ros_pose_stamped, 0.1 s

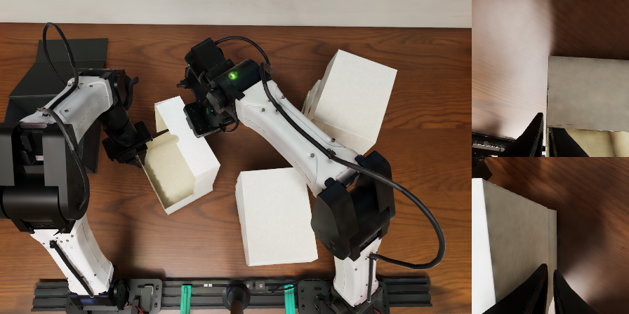R 361 77 143, 7 39 -92, 51 -81 -31, 3. L 302 226 46, -31 -18 -93, 51 -86 -1, 3. Camera 66 13 790, 33 -3 -94, 1 -100 3
right_pose: {position: {x: 0.3606, y: 0.0775, z: 0.1427}, orientation: {x: -0.946, y: -0.251, z: -0.084, w: 0.185}}
right_gripper: {position: 0.0034}
left_pose: {position: {x: 0.3017, y: 0.2262, z: 0.0462}, orientation: {x: 0.947, y: 0.263, z: -0.178, w: 0.047}}
left_gripper: {position: 0.0032}

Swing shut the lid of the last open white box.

right_pose: {position: {x: 0.3495, y: 0.1047, z: 0.1743}, orientation: {x: -0.944, y: -0.243, z: -0.115, w: 0.193}}
right_gripper: {position: 0.0033}
left_pose: {position: {x: 0.3019, y: 0.2260, z: 0.0460}, orientation: {x: 0.947, y: 0.263, z: -0.177, w: 0.046}}
left_gripper: {position: 0.0432}
